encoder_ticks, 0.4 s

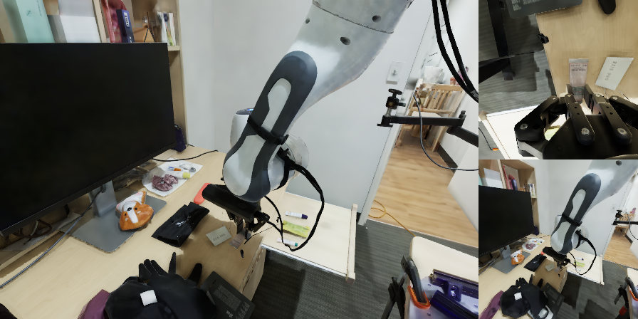R joints 6 31 -9 -130 12 161 79, 521 -49 62, 0 -2 -100, 100 -1 0, 22. Camera 267 386 550, 48 -74 -46, -82 -57 5
2118,2405,1941,572,2183,3882,2946,22

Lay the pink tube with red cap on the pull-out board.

2060,2439,1923,626,2238,3851,2991,0
